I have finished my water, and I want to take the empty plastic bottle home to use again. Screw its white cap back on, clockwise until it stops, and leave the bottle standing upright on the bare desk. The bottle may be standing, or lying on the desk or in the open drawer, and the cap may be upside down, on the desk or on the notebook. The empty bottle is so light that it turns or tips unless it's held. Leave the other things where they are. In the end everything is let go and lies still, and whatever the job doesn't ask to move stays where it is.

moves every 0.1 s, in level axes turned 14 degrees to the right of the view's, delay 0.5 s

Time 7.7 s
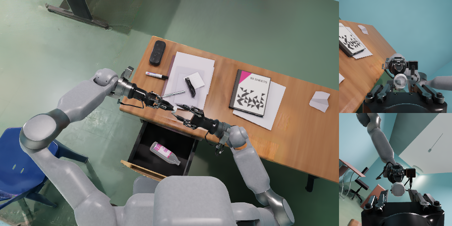C563 R482607329403478511523435573029e610634250 L483606329597522490510427432028e385552258

R500499498
hold
hold
hold
hold
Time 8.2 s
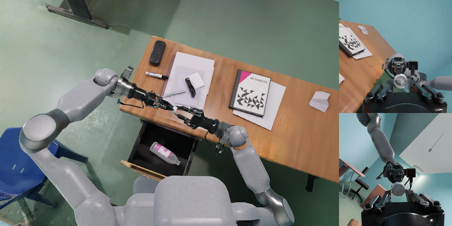C563 R482607329403478511523435573029e610634250 L483606329597522490510427432028e385552258

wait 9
L499500501500500500514
L497499501500500500512
L489499501501500501521
R500502502 L482497502501500501513
R500502503 L477503499504500503511
R500502503 L476511495506501505506
R501502502 L482525486510503509507
R501502501 L489538479515505513505
L496546471516508515508
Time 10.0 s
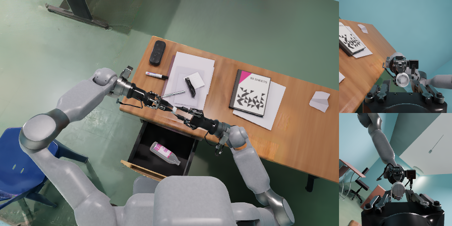C563 R482606328403478510523435572029e611634250 L480605329597523489510428432048e385552257

L500551468517510517506
L503553467517511517508
L503552466516512517506e493505488
L503554469515514518509e496508496
L506554474515515517506
